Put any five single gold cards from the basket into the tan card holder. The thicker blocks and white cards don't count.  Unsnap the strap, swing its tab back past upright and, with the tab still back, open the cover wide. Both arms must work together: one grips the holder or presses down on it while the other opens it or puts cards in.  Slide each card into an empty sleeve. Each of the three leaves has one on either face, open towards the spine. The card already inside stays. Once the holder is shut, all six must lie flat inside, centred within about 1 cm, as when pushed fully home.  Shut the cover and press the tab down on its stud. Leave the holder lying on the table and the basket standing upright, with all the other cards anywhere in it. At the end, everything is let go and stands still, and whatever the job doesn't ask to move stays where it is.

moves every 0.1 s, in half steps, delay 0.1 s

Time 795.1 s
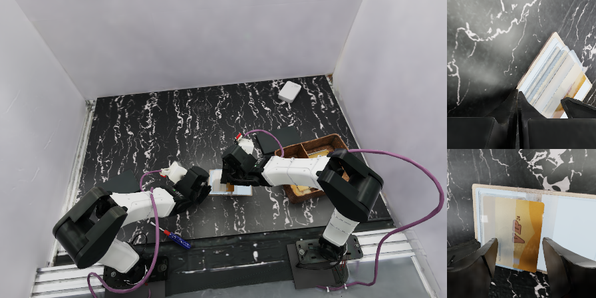C557 R500714360469580551594532506052 L480719353511576564561444556000

L489516495495500508500
R498500498 L490516495495500506500
R492500499 L489516495495500506500
R488500499 L491516493495500506500
R484500498 L491516493493500507500
R482498500 L491516493495500506500
R479492504 L489516495495500506500
R477488508 L490516495495500506500
R475484507 L491516493493500507500
R475486505 L491516493495500508500
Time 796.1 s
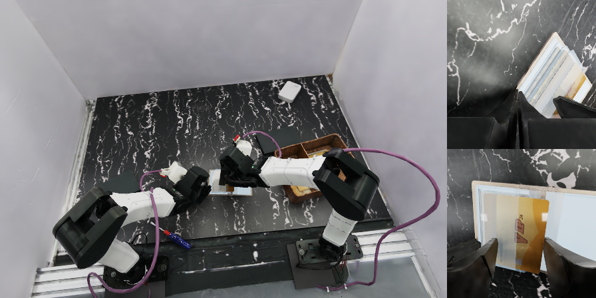C557 R499715360469581550595532506052 L480719353511576564561444556000

R477488506 L491516493495500506500
R477488506 L490516495493500507500
R479490504 L489516495493498507500
R483490504 L489516493495500508500
R486490502 L491516493495500506500
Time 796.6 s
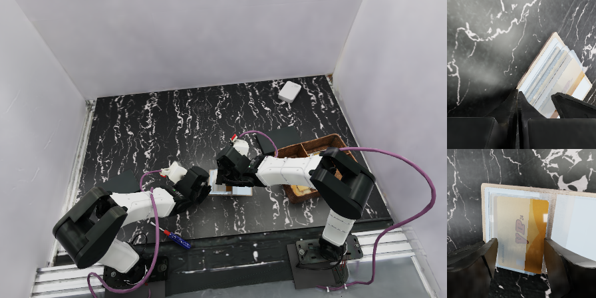C557 R496715360469580551594532507052 L480719353511576564561444556000

R490490503 L489516495495500508500
R490490503 L489516495493498507500
R490490503 L489516495495500506500
R490490503 L489516495495500508500
R492490503 L490516495495500508500
R496494502 L491516493493500507500
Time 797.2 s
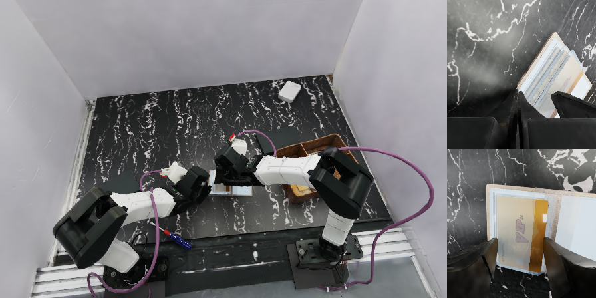C557 R495714360469581551595532506052 L480719353511576564561444556000

R498496502 L491516493495500506500
R498498502 L489516495495498506500
L489516495495500508500
L489516495493500507500
L489516495493500507500
L491516493495500508500
L491516493495500506500
L491516493495500506500
L489516495493498507500
L491516493493500507500
R512492501500500502478 L487506493495500506500
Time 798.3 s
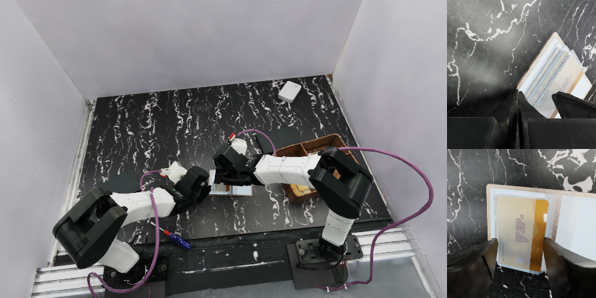C557 R495714360470581550595531506052 L480719353511576564561444556000

R526486503500500504478 L483498490495500508500
R546484503501500508483 L479484490495500508500
R560478505500498514500 L477470487493500505500
R580480505500498514500 L475452489495500506500
R584484507500498514500 L478436498
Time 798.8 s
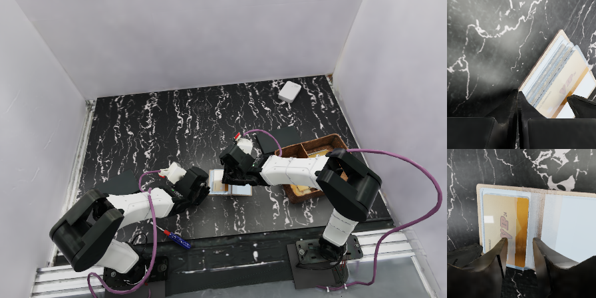C557 R502712361469580551594534504030 L477719348508580559564450558000

R574500502499494512486 L504420535496502504540
R565512495499492510486 L531410568490506503540
R555522496499490510489 L554408596486510502540
R549526495499490510500 L559418599482514502540
R531516493501490508500 L552432592480516500540
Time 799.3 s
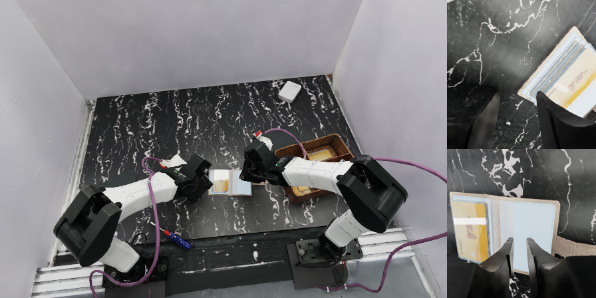C557 R514714363465578551592539503016 L478715350502590544571468562048

R515506494501492508500 L548440590480516498534
R503496492503492506500 L543448587478514496511
R503494492501492506500 L541456587478514496505
R505498489500494504500 L535464582481512492500
R509500487 L528468576485510490500
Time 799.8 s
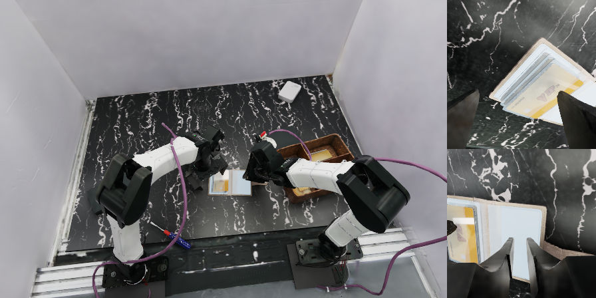C557 R516715364462577552591542504016 L484715361498599514580493560088

R507502489 L523470565489508489500
R507502495 L521468563495506487500
R504502498 L519474561501504488500
L517480560505502489500
L516486560507500489500
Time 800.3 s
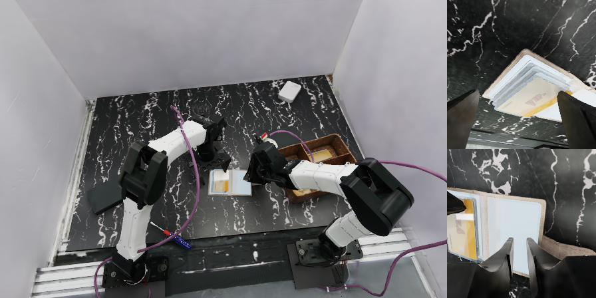C557 R517715362460577550590543506016 L486716363499600496583503556088

L517490562507500491500
L517496564509498491500
L515496564515498492500
L514496560519496492500
L513496562523494492500
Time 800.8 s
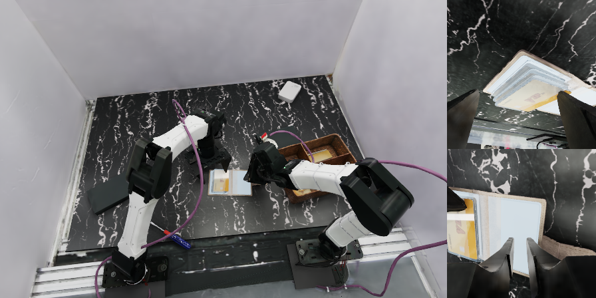C557 R517715362460577550590543506016 L486716363501599488584506553088

L513496562525494495500
L513496562525494495500
L513496562525496495500
L512496560525496495500
L510496555523496494500
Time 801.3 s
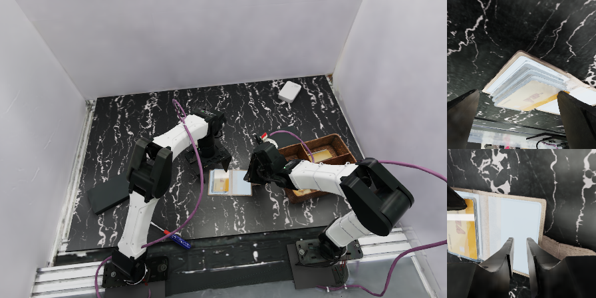C557 R517715362460577550590543506016 L487716365501599488584505553088

L507496549521494496500
L506494541517494496500
L505490525510496497500
L509482509507498495500
L512480501503500494500
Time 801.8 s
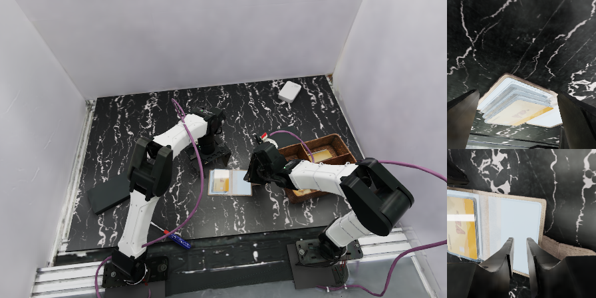C557 R517715362460577550590543506016 L486718371501600497583501556088

L509482495
L507482493
L507482491
L507484493
L507484495
L505484494
L504486496
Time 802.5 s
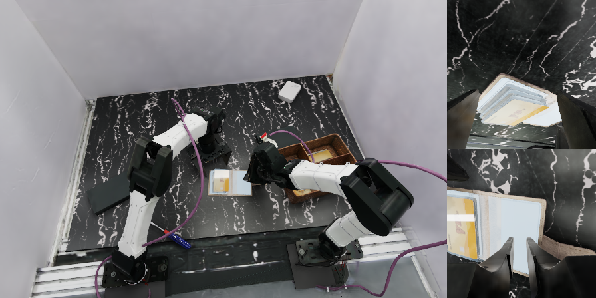C557 R517715362460577550590543506016 L487717372502600498583500556088

L500490496
L500496496
L498502496
L498504498
L498504498
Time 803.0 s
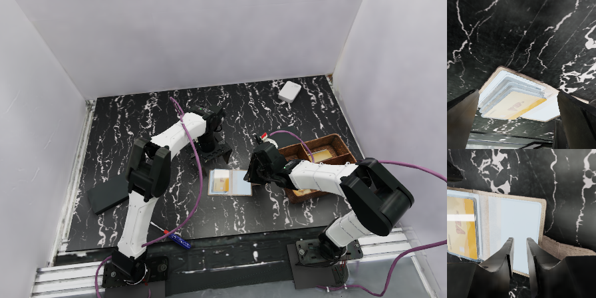C557 R517715362460577550590543506016 L487715372503600498583498556088

L498504500
L500504500
L500504500
L500504500
L500504500
L500504500
R500508500 L501510492
R502514500 L502516486500498500500
R502514500 L500516486
R500516502 L500518484
R498518504 L505514492
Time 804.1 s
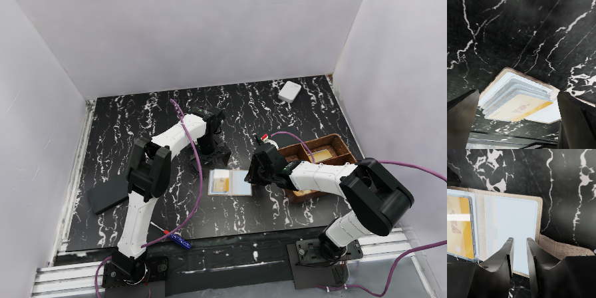C557 R518716362461577550590542506016 L486717370502600496583501556088

R496522502 L506514497
R498528502 L504516496
R498530500 L504512498
R496528500 L504508498
R500530496 L504504498
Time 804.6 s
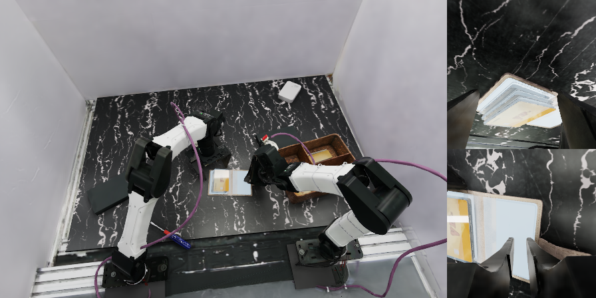C557 R517717363459575552589544507016 L487719370502600497582500557088

R503530494496500496500 L502504496
R503530492495500493500 L502504496
R503530490495498493500 L502504496
R505530492495500493500
R507530493495500493500
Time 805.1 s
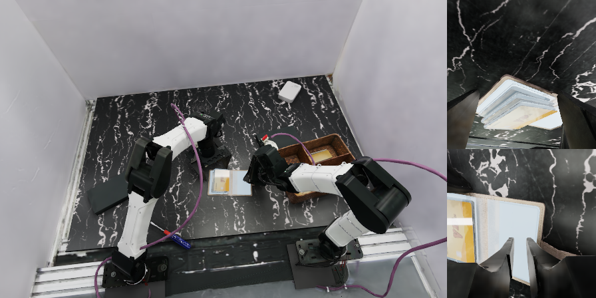C557 R517717363458574553589545507016 L487720369502600497582500557088

R507528493493500493500
R509528491493500493500
R509528489493500493500
R507528489493500493500
R507528489493500493500
R507528489493500493500
R509528489493500493500
